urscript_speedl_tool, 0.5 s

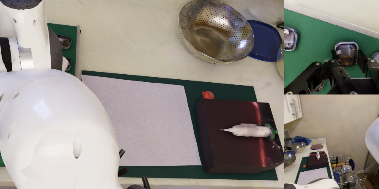R -88 789 452, 0 100 1, -36 -1 93, 39. Camera 859, 21 82 53, 97 -25 0

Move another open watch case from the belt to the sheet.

speedl(in_tool([-0.233, -0.095, 0.002, 0.00, 0.00, 0.31]), a=5)
rq_move(254)
